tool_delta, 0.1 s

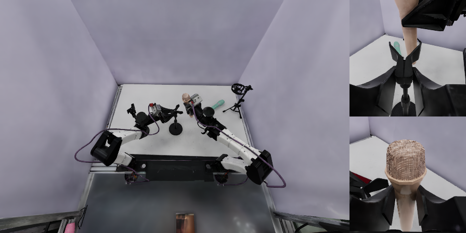R 68 655 491, -55 -1 84, 82 -19 53, 34. L -22 716 457, 91 -19 36, 37 -1 -93, 25. Camera 978, -1 86 51, 100 1 0

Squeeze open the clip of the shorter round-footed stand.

R524499500501510499466 L500500500500500500475
